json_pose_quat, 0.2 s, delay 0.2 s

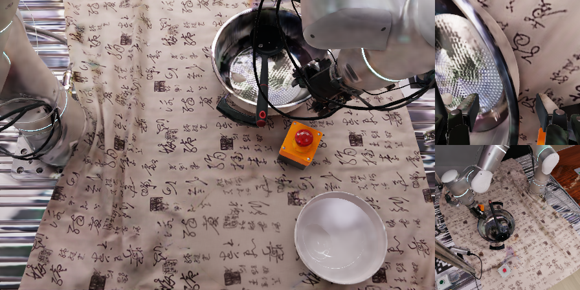R 561 69 71, -19 26 -95, 54 -77 -33, 61. Camera 361 -347 832, 0 36 -93, 100 0 0
{"arm": {"position": [0.561, 0.069, 0.071], "rotation": [0.156, -0.940, -0.297, 0.053], "gripper": 0.061}}

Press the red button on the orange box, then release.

{"arm": {"position": [0.573, 0.036, 0.132], "rotation": [0.130, -0.946, -0.293, 0.037], "gripper": 0.060}}
